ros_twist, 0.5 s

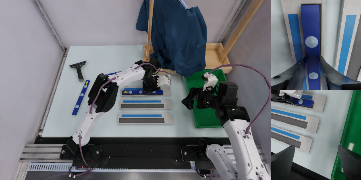R 226 -247 171, 69 40 -60, 28 -91 -29, 88. L 358 -55 32, 1 -37 -93, -100 -1 -1, 26. Camera -126 11 858, 51 2 -86, 1 -100 -2

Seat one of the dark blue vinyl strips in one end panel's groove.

right_twist: {linear: {x: 0.000, y: 0.000, z: 0.000}, angular: {x: 0.00, y: 0.00, z: 0.00}}
right_gripper: {position: 0.088}
left_twist: {linear: {x: -0.001, y: 0.001, z: -0.009}, angular: {x: 0.01, y: 0.01, z: 0.00}}
left_gripper: {position: 0.000}
